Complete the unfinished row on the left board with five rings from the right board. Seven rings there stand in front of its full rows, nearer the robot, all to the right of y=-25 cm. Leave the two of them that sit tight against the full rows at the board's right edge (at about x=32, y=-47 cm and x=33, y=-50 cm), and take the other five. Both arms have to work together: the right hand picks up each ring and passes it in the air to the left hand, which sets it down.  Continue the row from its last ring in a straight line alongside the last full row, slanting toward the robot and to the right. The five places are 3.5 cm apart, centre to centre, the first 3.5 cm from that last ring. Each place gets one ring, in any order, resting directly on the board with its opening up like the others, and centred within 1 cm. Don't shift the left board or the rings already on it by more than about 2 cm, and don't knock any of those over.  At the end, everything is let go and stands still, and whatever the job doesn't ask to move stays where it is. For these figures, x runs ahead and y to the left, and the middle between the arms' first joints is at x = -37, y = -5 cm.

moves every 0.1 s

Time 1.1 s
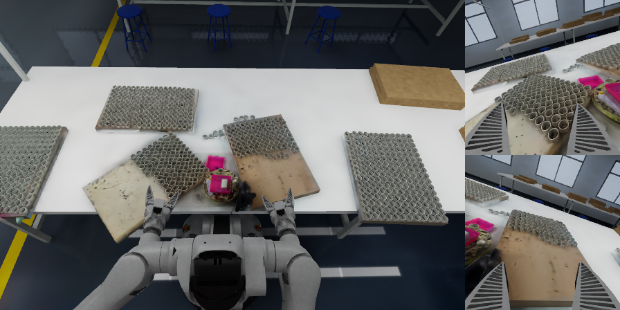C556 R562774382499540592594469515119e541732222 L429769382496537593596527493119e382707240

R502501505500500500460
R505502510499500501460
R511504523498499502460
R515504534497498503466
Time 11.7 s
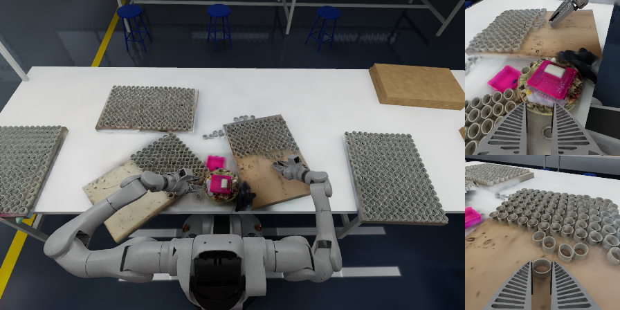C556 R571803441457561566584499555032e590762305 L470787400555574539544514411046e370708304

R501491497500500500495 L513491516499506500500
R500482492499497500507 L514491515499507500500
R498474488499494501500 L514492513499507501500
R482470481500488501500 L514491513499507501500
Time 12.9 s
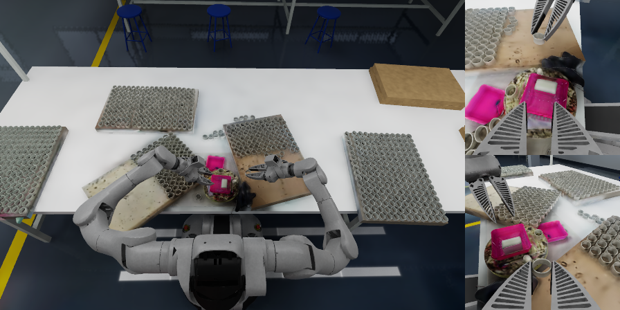C556 R527785414426562527536501593032e602751312 L484787405559579513517503402046e380714331

R442488481502480500500 L519495504499508502500
R444489486501480501500 L519495504499508501500
R448490491502480501500e493487541 L518496502498508501500
R458490498502484500500e495485538 L515496502499507501500
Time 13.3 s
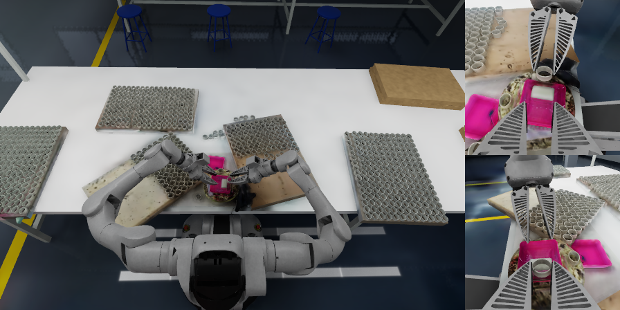C556 R505785406422562505508502600032e598749323 L489787406560580505508500400046e384713338

R469489504503487500500 L513496502500506501500
R478491504502492501500 L510498501500504502500e508488514
R484494504501496501500 L508498500500503502500e506487512
R493498502e505491507 L505494503
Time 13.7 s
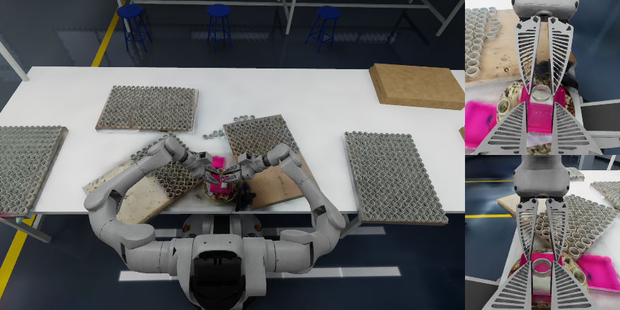C556 R496783406421561498498501600032e595747331 L491787406559581502504500400046e386710342

R497498501e508491503 L504496502
R503496504 L504499499
R501497502 L504499498
R500497500 L505499498
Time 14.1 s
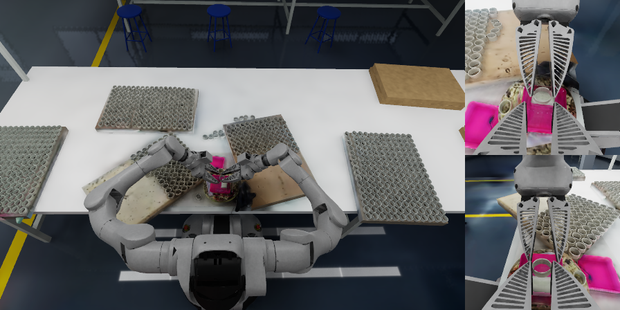C556 R496783406421562498498500600032e597745332 L492786406559581502503500400046e386710343

R500497500 L503499499
hold
hold
hold
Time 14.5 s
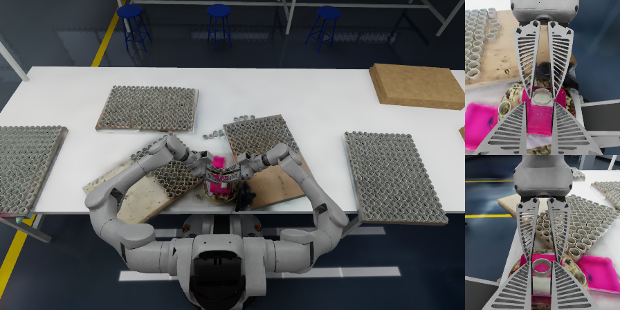C556 R496783406421562498498500600032e597745332 L492786406558581502503500400046e387710343

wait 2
L503501498
L507501497
L507501498
Re510489501 L506501498
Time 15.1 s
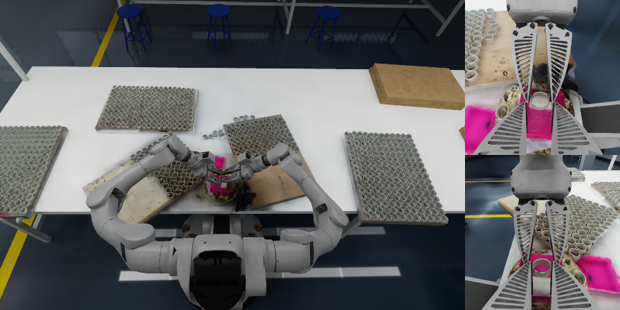C556 R496783406421561498498501600032e597745332 L494786406558581501503500400046e388710344

Re512487502 L504501499500500499495
R503500503 L502501500500500499495e499493502
L502501500500500500494e499493502
R499502499 L499497502500500500494
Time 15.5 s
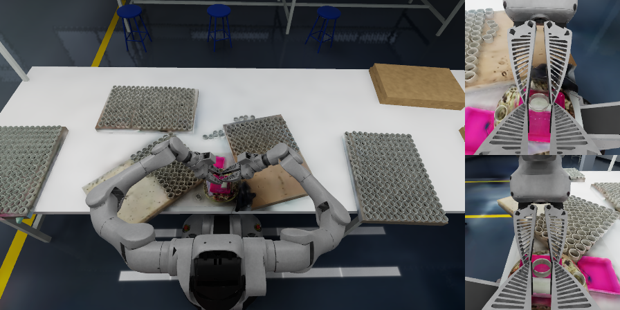C556 R496782406421561498498500600032e599742333 L495787405558581501503500400038e388709344

L500498501500500500494
L500499500500500499494
R500500500500500500514 L500500500500500500494
R500500500500500500508 L500500499500500500494
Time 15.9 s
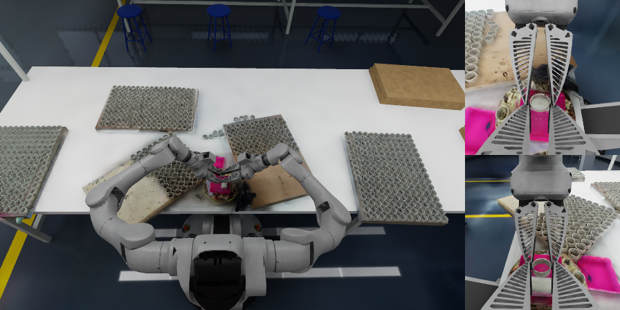C556 R496783406421562498498500600039e600742333 L495787406558581502502500400032e388709344

L501500499500500500495
L501500500500500500495
L500500500500499500507
hold
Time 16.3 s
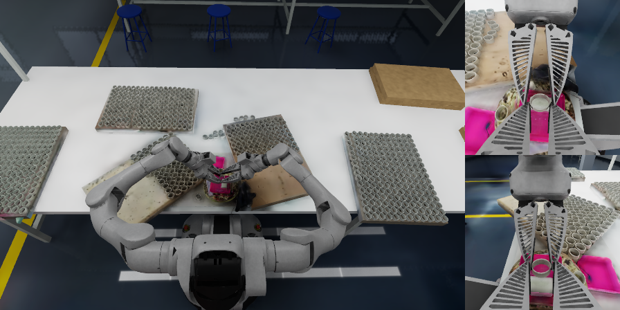C556 R496783406421562498498500600040e600741332 L495787405558581502503500400032e387708344

R506499501500501500500 L494499500
R512499501500502500500 L487499500500498500500
R527499505500508500500e522488482 L472499499500491500500
R539501506500513500500e530485471 L459499499500484500500
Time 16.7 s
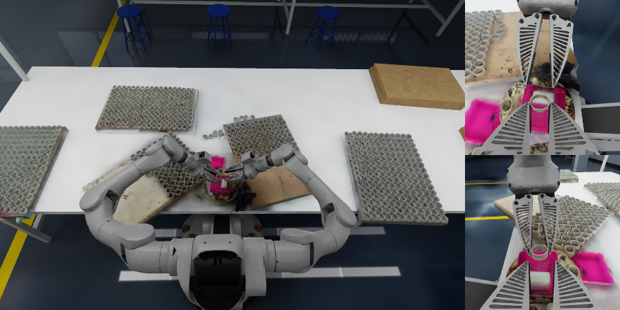C556 R503780409421561504505499600040e605739329 L488784406559580507511501401032e383707338

R556505512500517499500 L442504496499478501500
R563510513498520499500 L432507494498475501500
R566514516498521498495 L425512492497473502500
R565516517498521498495 L424515491497473503500
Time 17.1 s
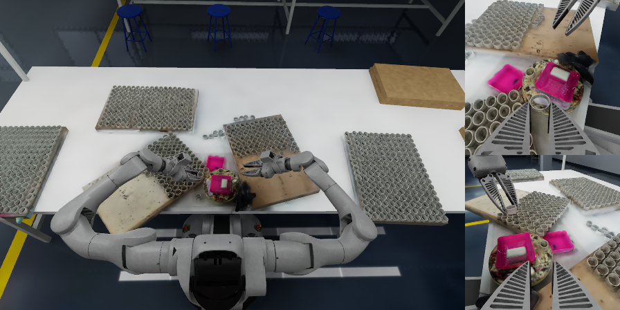C556 R526780418425560527533499594036e616732315 L464782406554579527545500411032e372700317

R563517519498520499500e508498470 L424516491498473503500e490464441
R563519521498521499500e501508475 L424515492498474503500e494498440
R560528520496522500500 L421523485496471501500e493537438
R558528520495521500500 L407529481494465500500e494554432
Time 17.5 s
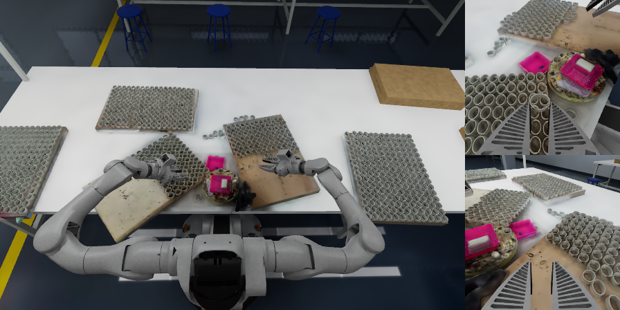C556 R550784430436560548559498581035e618732307 L446780409545579542564504423032e370697301

R558524525497521500500 L392533480493459499500e496558429
R558521529498521500500e488523496 L382537479493456499500e499551431
R551524528498521500500e483528500 L396542478492460499500e504542447
R543526529498522501500 L429541482493469499500
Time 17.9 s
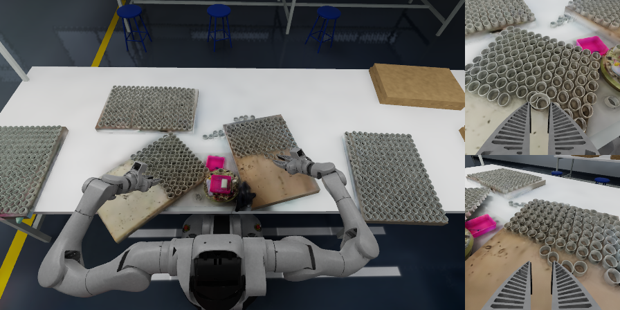C556 R572792442453562563580499560035e614739305 L409789405520581555593501464032e370713283

R531522526499518501500 L458524501498478499500
R520520523500514500500 L469518509500482499500e502507497
R509517515500508500500 L484513509501489499500e497490501
R503512509500504500500 L490512506500495501500
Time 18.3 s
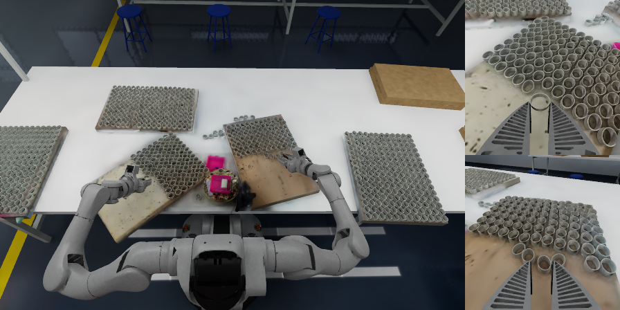C556 R578798450463561570588500547035e609745308 L399796407509581558599500484032e371718281

R503506504 L497509501
R502503501 L498502501
R502502500 L499499502
R502502500
R502502500
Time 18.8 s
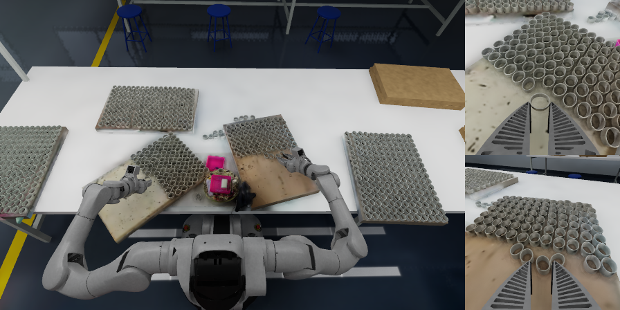C556 R578799451464561570589500546035e608746308 L398798407508581557599500485032e371717282

R502502500
R502501500
hold
hold
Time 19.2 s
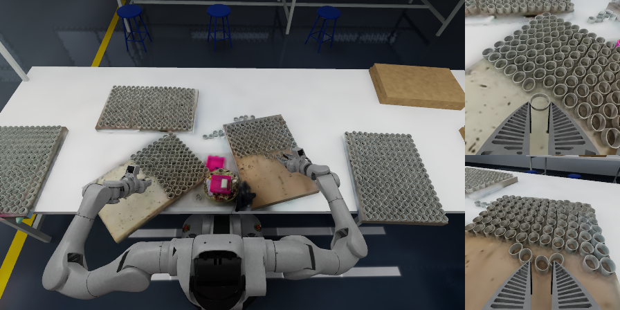C556 R579799451464561571589500546035e608746308 L398798408508581557599500485032e371717282

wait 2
R501505499 L500503503
R501508499 L501506506
R499509499 L500507509
R498508499 L499506510e497485509
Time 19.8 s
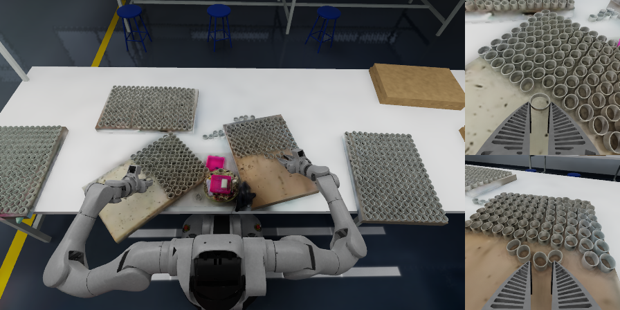C556 R579802451465562571589499545035e608746308 L399800410509581557599500485032e371716284

R498507500 L499506509e497485508
R497506501 L499510506
R496503504 L500511505
R496498507 L499507509
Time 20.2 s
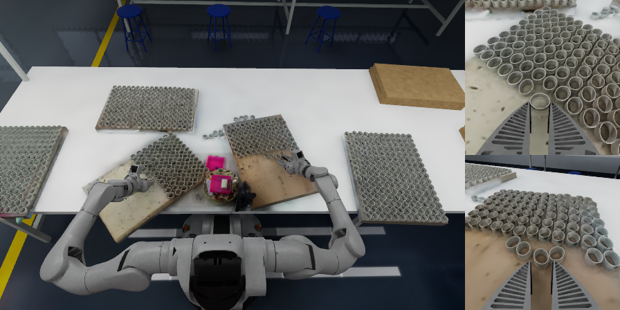C556 R579805452465562570589500545035e607747309 L399805412509582557599500485032e370713287

R496497508 L499504507
R496497507 L498502506
R496498505500500500495 L499502504
R497498503500500500495 L499501503e501507500
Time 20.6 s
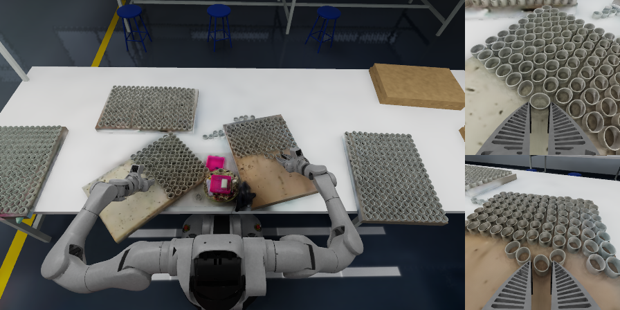C556 R577804454464562570589500545031e606748311 L399806414508581557599500485032e370713289

R499499501500500500494 L499499502501500500514e501507499
R500500500500500500494 L500500500500500500507
R500500500500500500494
R500500500500500500494
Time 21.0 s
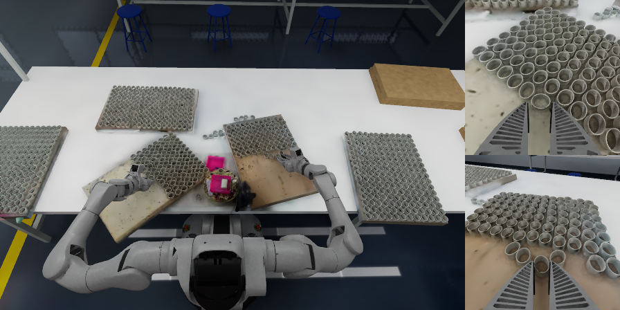C556 R577804454464561570589500545025e606748311 L399806414508581558599500485039e370715289

R500500500500500500495
R500500500500500500495
R500500500500500500507
hold
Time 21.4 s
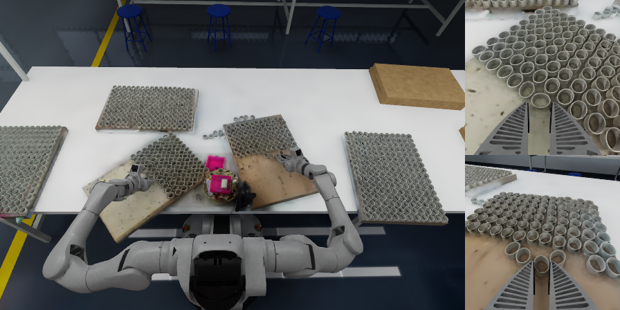C556 R577804454464561570589500545025e606747311 L399806414508581557599500485039e370714289

R500496499 L500496498
R501492498 L499492495
R500480494500497500500 L504486488500504500500
R497474488499494501500 L508482481499508499500
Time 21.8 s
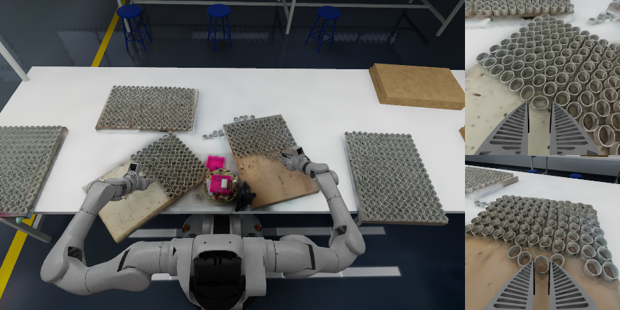C556 R577798453463561570588499548025e608745310 L400799413510580559598500482039e370713287

R482473478499488501500 L526483480498515500500
R468475469500483500500 L543485481498520501500
R456479465500481500500 L555484487499524501500
R450483463500480500500 L559486490499525500500
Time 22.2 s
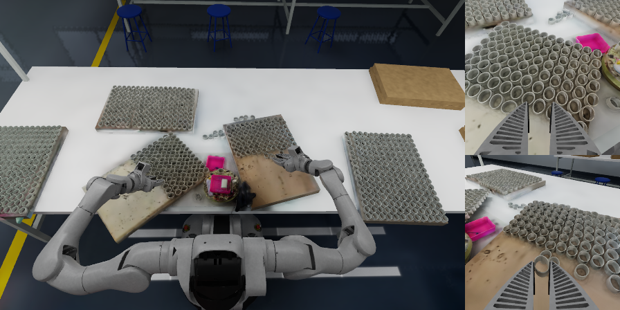C556 R565789441448562559575500566025e613739308 L417793407527581552589499455039e369705288

R447486463500480500500 L561487494500525500500
R446488464500479500500e500499501 L561485498501525501500
R445492465500479500500e497504506 L561486501502525501500
R443489469501480501500 L561484503502525501500e503501541
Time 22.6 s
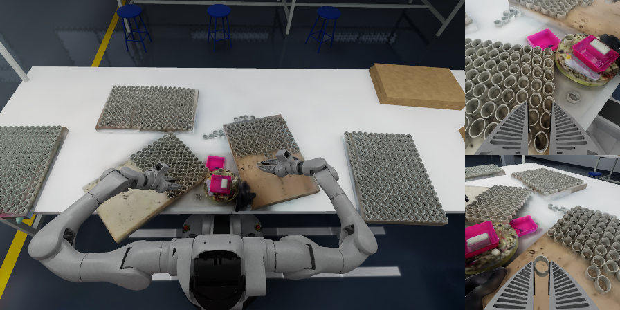C556 R544786426434563541554501584025e614738309 L440793402541583538571497430039e370695300

R442488471501480501500 L566474512505527500500e503534545
R442487473502480501500 L579468516506531499500e509545556
R442487476502480501500 L593468514505534498500e517544570
R441488477502479501500 L598467514505536498500e526533579
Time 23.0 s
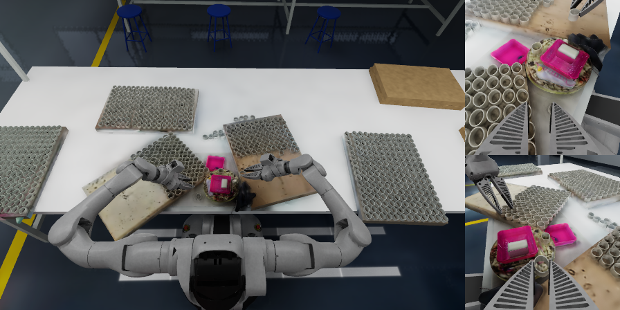C556 R522785413425563521528502596025e610739316 L461792401551583523546496411039e373706315

R443487482502480501500 L592469514505535498500e532519578
R446487487503480501500 L577472515505530498500e535506569
R455490493503484502500 L555479514504522498500
R462490498502487502500 L540488509503517499500
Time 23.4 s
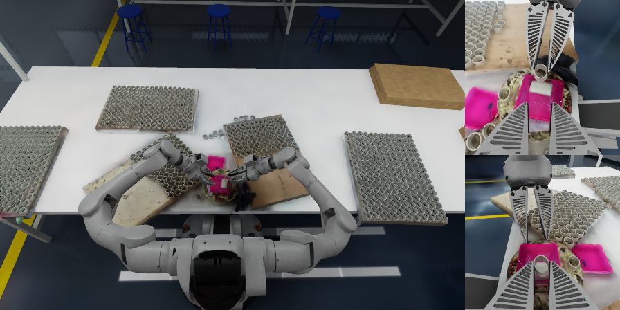C556 R503784406422562502504501600025e603742327 L487787404558582504510499400039e383711338

R475494500501492501500 L527493506502510499500
R483493502502496501500e497494513 L518495504501505499500
R492496501e503493506 L507499502
R498495502 L502499501e500495502
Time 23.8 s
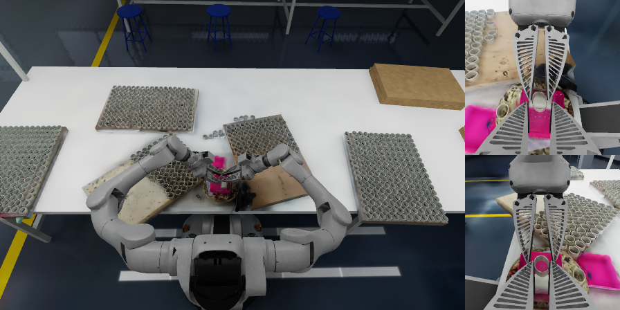C556 R497783407422562499499500600025e600742332 L494786405558581501502499400039e387710344

R499496500 Le499495501
R498497498 L499498502
R498497498
R498499499
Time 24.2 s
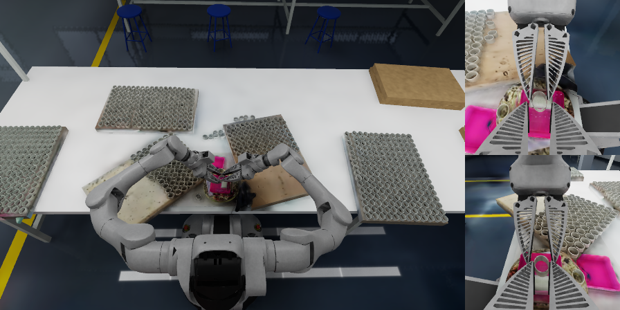C556 R497783406421562499499500600025e600741332 L493785405558581501502500400039e387709344

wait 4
L502500501
L503499501
L503499500500500500495
Re505492503 L502500500500500500495
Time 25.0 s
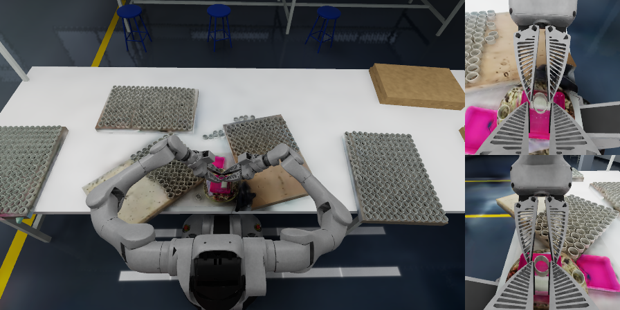C556 R497783406421561499499500600025e600741332 L494785406558581501503500400035e388709344

Re505492503 L501500500500500500494
R503497503 L502499500500500500494e499494501
R502498502 L502499500500500500494e499494501
L500498502501500500494
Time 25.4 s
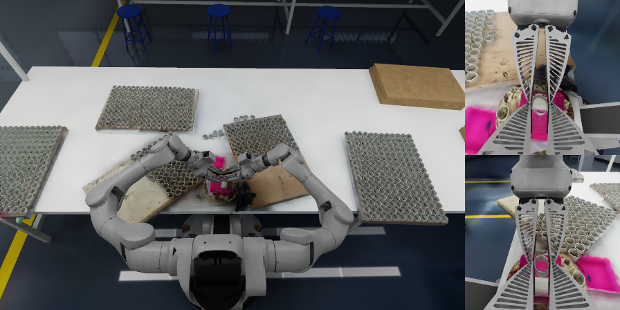C556 R497782406421561499498500600025e602740332 L494785406558581501503499400028e388708345

R501502500500500499514 L500499501500500500494
R501502500499500499510 L500500500500500500494
R501501500499500500506 L500500500500500500495
L500500500500500500507
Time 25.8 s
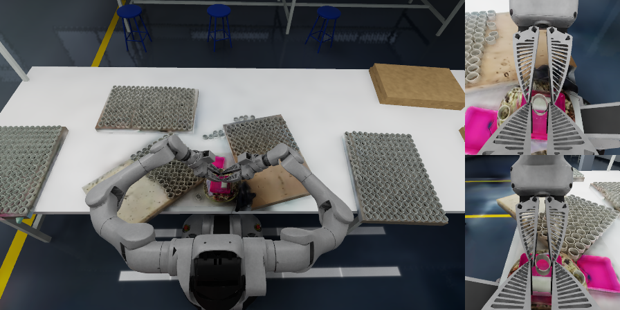C556 R497783406421562499498500600034e602740333 L494785406558581502503500400027e388708345

hold
hold
R506499500 L495500499500499500500
R511498501500501500500 L489500499500498500500
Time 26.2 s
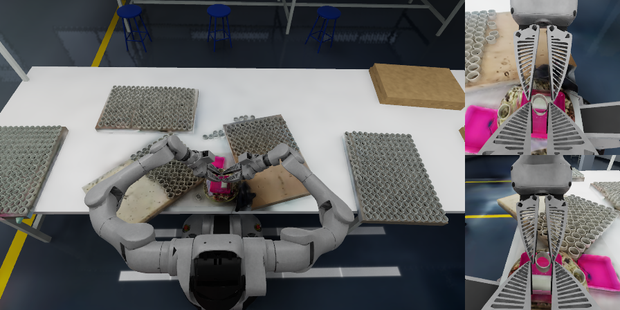C556 R498782406421561499498500600034e603739332 L493785406558581502504500400027e386707343

R525498505500506500500 L473499498500492500500
R536499507500510500500 L461500497500486500500
R550505512500513499500 L444506494499481501500
R556507516500515499500 L435510491498478501500
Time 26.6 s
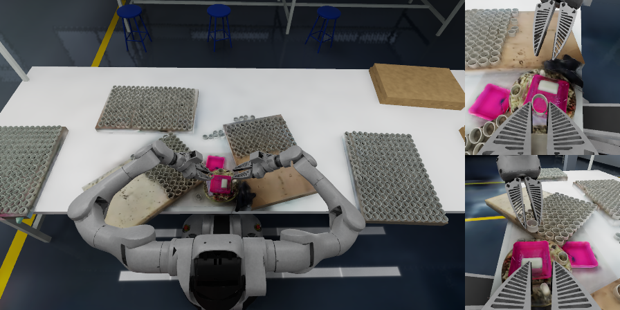C556 R513781412422561511513499599034e610735325 L478781407558580516524502403027e377704329

R559509521499516499500 L429514489497476502500
R559512522499516499500 L427517487497476502500
R558512526499516500500 L428518487498477502500
R557513527499516500500 L427519488498477503500e495487442
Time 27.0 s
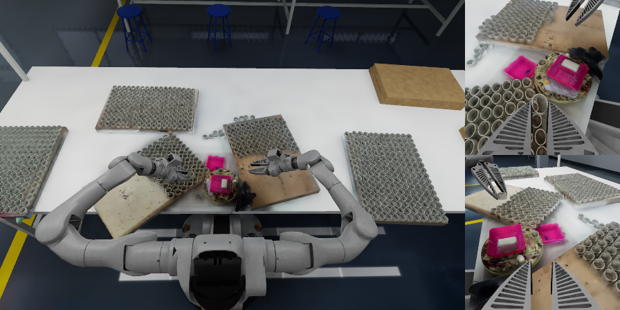C556 R535783423426561527534500594034e616731317 L454780407551579533550504414027e370694308

R556512530499516500500 L426528480495475501500e493534437
R554513531500516500500e496511494 L412533476494469500500e493553429
R552514534500516500500e491517498 L395537476493463500500e495559422
R549525530498517500500 L381542474493459500500e498555420
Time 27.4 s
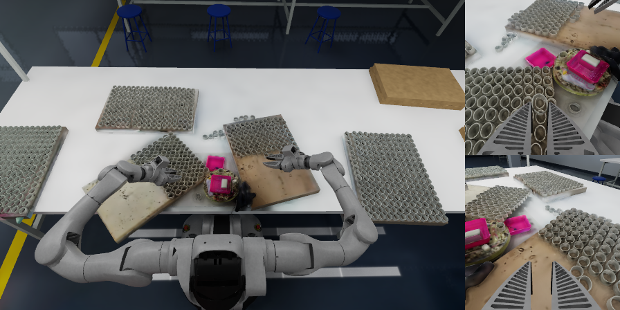C556 R556787437434561543554499584034e615733315 L436782408542578546570505429027e369704294

R543524532498517500500 L386548473492459500500e503546430
R539522533499516500500 L411550473492466499500e506534450
R526521529500513500500 L452538486495478498500
R516520524500511500500 L472527500498484499500
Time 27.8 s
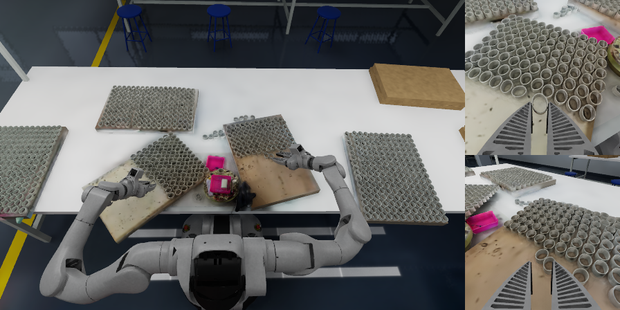C556 R569795449443561555570500571034e611738317 L405797402521581554593501462026e371717277

R506517515499506500500 L486518504499491499500
R501513509499503499500 L495510506500495499500e498494503
R500505505 L498505504e497488503
R500502502e496505500 L497504499
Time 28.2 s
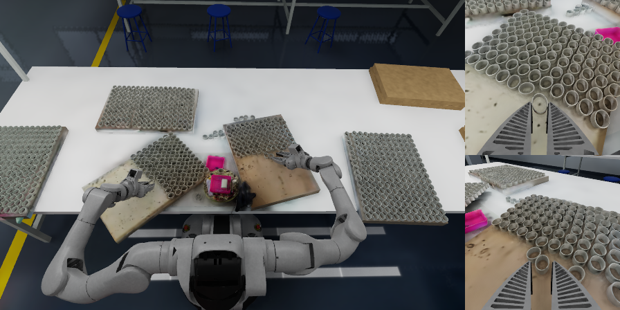C556 R570799452446562558573500568034e609740319 L403800404518581556595500469026e371718278

Re497505500 L499503497
R499503498 L500502498
R500504497 L500502499
R501503498 L500502499
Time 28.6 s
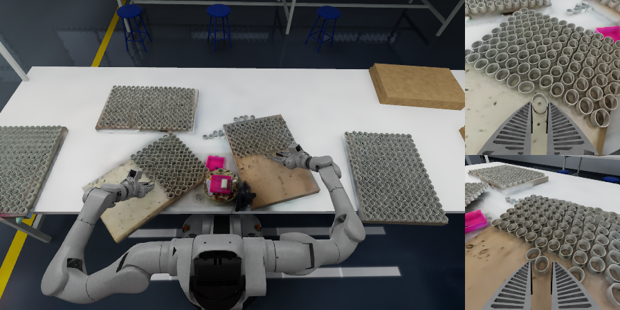C556 R570799452446562558573500568034e608741319 L403800403518581556595500469026e371717278

R501502499
hold
hold
hold
R498504502 L501504504
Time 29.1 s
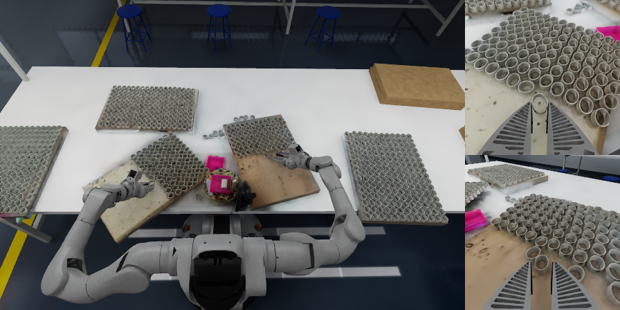C556 R570800452446562557573500568034e608741319 L403801403518581555595500469026e371717279

R496508504 L502508508
R495509506 L502506512
R495505508 L501504513e497489512
R496501507 L501503511e497488509
